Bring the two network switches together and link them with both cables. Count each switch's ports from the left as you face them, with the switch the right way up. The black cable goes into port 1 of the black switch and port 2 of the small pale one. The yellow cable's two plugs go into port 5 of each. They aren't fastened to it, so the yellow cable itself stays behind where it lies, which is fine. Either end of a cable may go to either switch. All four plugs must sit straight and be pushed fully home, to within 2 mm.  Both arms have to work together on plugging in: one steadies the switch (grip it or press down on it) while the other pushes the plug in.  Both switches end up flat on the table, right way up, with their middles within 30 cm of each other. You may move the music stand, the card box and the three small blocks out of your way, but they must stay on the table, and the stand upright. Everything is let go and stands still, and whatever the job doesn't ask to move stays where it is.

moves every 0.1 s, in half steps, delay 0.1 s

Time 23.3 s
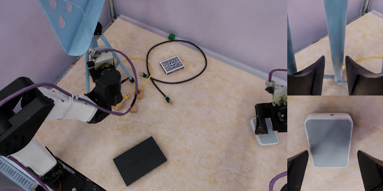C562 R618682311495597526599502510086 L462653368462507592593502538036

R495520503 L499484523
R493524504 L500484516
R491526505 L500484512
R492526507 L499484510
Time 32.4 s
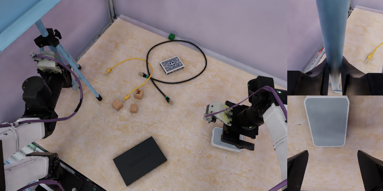C562 R586672302487599503527501596086 L435651362507507599600500493018

L500506500
R489526497497498499500 L498506501
R478542494496498500500 L500506500
R475550491 L500506500
R478544501 L500506500
R476536511 L500506500
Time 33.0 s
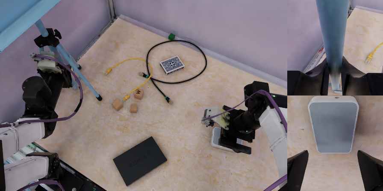C562 R584679300487599499527505596086 L435651362507507599600500493018

R479524516 L500506500
R483524514 L500506500
R484524512 L500506500
R483528507 L500506500
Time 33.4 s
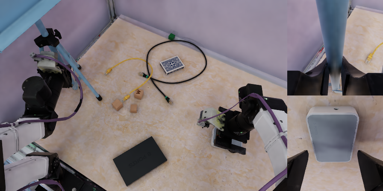C562 R583682301487599501527502596086 L435651362507507599600500493018

R487524505 L500506500
R486524503 L500506500
R487526505 L500506500
R486530503 L498506501
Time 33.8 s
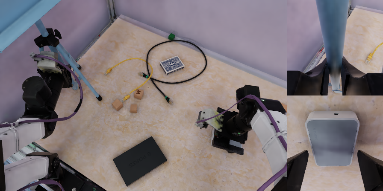C562 R582683301487599502527502596086 L435651362507507599600500493018

R483530503 L500506500
R485528502 L500506500
R488526500493498499500 L500506500
R490524499493498499500 L500506500
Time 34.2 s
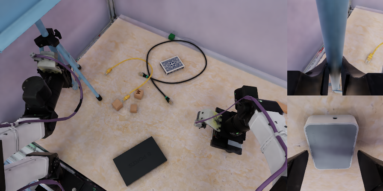C562 R581684302487599503527501596086 L435651362507507599600500493018

R490524499493498499500 L500506500
R491522500 L500506500
R492522502 L500506500
R492520502 L500506500
R497510504 L500506500
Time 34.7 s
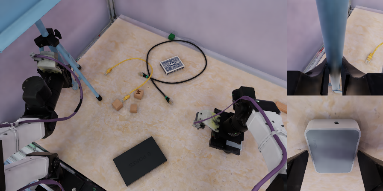C562 R580688301487599499527504596086 L435651362507507599600500493018

R501498506 L498506501
R503496505 L498506501
R505496504 L500506500
R504496503 L500506500
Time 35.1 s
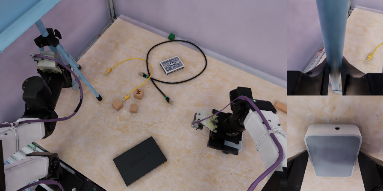C562 R580687302487599500526504596086 L435651363507507599600500493018

L500506500
L500506500
L500506500
R502500499500500500460 L500506500
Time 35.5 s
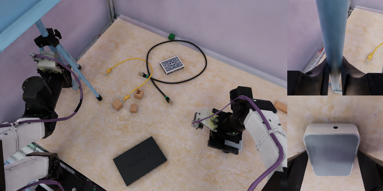C562 R580687302487599500526503596086 L435651363507507599600500493018

R502500499500500500460 L500506500
R500500500500500500460 L500506500
R500500500500500500460 L500506500
R500500500500500500460 L500506500
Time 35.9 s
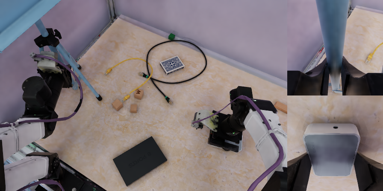C562 R580687302487599500526503596070 L435651363507507599600500493018

R500500500500500500460 L500506500
L500506500
L500506500
L500506500
L500506500
R500488500 L500506500
R500474500 L500506500
R500462500 L500506500
R501454497 L500506500
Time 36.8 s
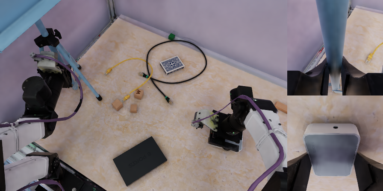C562 R580686303488599501526503596070 L435651363507507599600500493018

R483458494498494501490 L500506500
R464464493498490501490 L500506500
R423470493498468501490 L500506500
R386470498500450500490 L500506500
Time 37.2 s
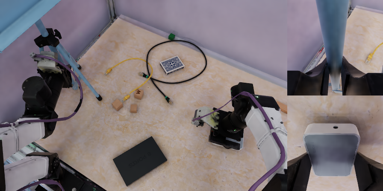C562 R577683303487599499524504597070 L435651363507507599600500493018

R360470501503432501490 L500506500
R356472501503424501490 L500506500
R361472502503422501490 L500506500
R369474505503422501490 L500506500
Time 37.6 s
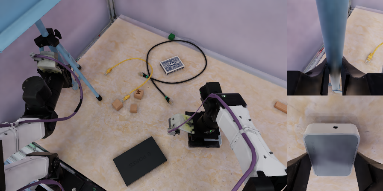C562 R554681304488599495489504599070 L435651363507507599600500493018

R386488502502428499490 L500506500
R403508495497434499490 L500506500
R436526488495452498490 L500506500
R463530491495466498490 L500506500
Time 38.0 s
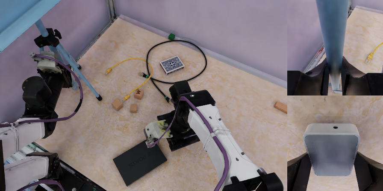C562 R536681305489599493458502591070 L435651363507507599600500493018

R483530494496480497490 L500506500
R496528497499488498490 L500506500
R499526498500492500490 L500506500
R503524498 L500506500
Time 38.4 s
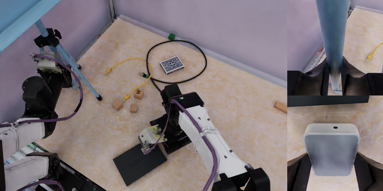C562 R534684305490599492452502588070 L435651363507507599600500493018

R503524494 L500506500
R502520492497496499490 L500506500
R501518490495496498490 L500506500
R502516487495496498490 L500506500
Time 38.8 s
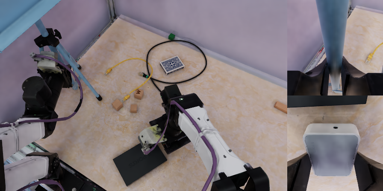C562 R533685306490599493452501588070 L435651363507507599600500493018

R502516487495496498490 L500506500
R503510489 L500506500
R503510489 L500506500
R504510491 L500506500
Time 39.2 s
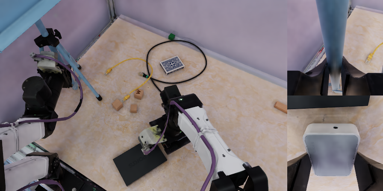C562 R533686305490599492451502587070 L435651363507507599600500493018

R504508491 L500506500
R502504495 L500506500
L500506500
L500506500
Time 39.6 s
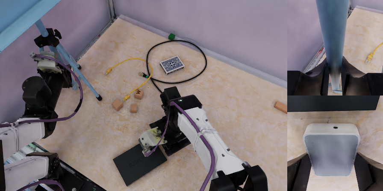C562 R534687304491599491450503587070 L435651363507507599600500493018

L500506500
L500506500
L500506500
R500500500500500500518 L500506500502500499516
R500500500500500500518 L500506500502500499516
R500498500500500500517 L500506500502500499515
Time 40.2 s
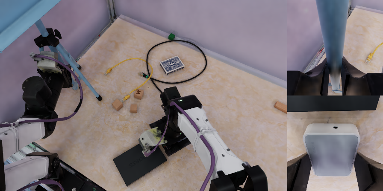C562 R534688304491599490450504587084 L435651363507507600600500493031

L500506500
R499474503 L499506487497500499500
R499450503 L499506473
R499428503 L497502442484500500500
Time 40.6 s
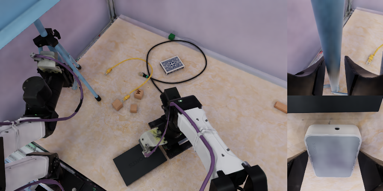C562 R534687303491599490450505586086 L435650362506505600600500494033

R498408505 L498504414470502501500
R499426503 L516512402455510502500
R503448496 L533534399440516504500
R500464484512502505471 L578558415435534507500
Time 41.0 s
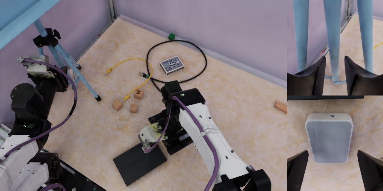C562 R534680305491599491450504587086 L434639351506504600600500494033

R494466478528502509471 L618578420434550510500
R489464476543502515460 L649580418449566511500
R477448497557502520469 L656562419465570511500
R465446520567504524460 L647540426473566513500
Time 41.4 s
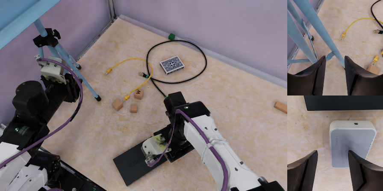C562 R536680295489599497449497586038 L455647341533528590594498467033

R464456525567506524461 L641526437477564515500
R468466529550506520474 L616534469464548525500
R473466538538506515491 L592548496453536538500
R478464547527506512500 L569566525439522550500
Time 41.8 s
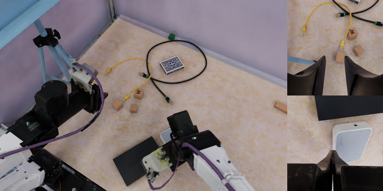C562 R533678293482597517450477583000 L477651334554543572581498441033

R485470534518504508500 L555576536430516560500
R488474520513504507500 L544580537426514565500
R491476517510504506500 L539582529423514567500
R492478514509504504500 L527582515419514568495
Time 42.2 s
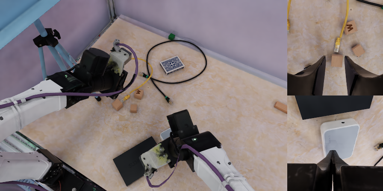C562 R532677296481596522452471583000 L487663347539577550579501438033

R493480508506502503500 L512588500416514570495
R496488505 L492586477418514567500
R499494503 L475576459422514562500
L464550444436512550500
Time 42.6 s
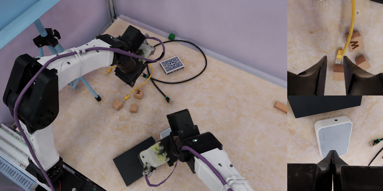C562 R531675297479595525453468582000 L493678355515597520576502436028

L463526443449510540500
L465504442463508528500
L471490448473508517500
L478488453479506512500
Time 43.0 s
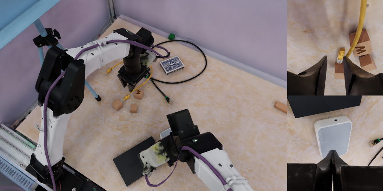C562 R531675297479595525453468582000 L491682353503600506575502434028

L482488460483506510500
L487490464484506509500
L488490466485506506500
L490492469487506505500
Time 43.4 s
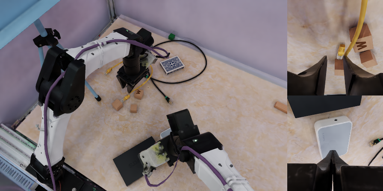C562 R531675297479595525453468582000 L489682351501600503575502434028

L491496473487504505500
L493496479490502503500
L497496486494500501500
L501500493
